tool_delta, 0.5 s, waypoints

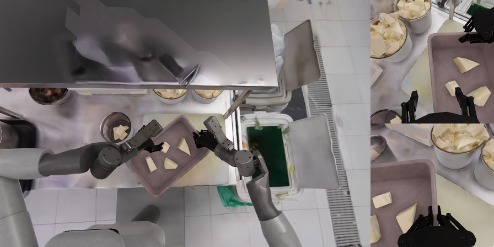R 87 890 183, -57 63 53, 75 13 65, 4. L -73 832 157, 47 76 44, 64 5 -77, 71. Camera 1054, 5 97 24, 100 -5 0

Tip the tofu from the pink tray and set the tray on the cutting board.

R500500500500500500496 L510503489500500500501
